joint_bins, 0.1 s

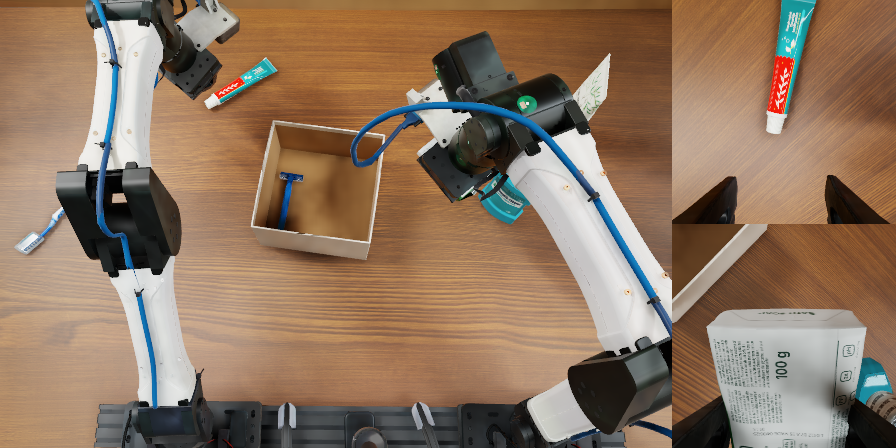R joints 24 99 99 -77 5 -17, 337 -118 233, 24 1 -97, 62 -77 15, 51. L joints 2 137 135 -71 7 45, 529 259 144, 29 -11 -95, -65 -75 -11, 45. Camera 31 37 927, 30 0 -95, 1 -100 0

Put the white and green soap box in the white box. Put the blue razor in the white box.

137 150 160 116 130 117 108 129 127 115 142 132 135 122
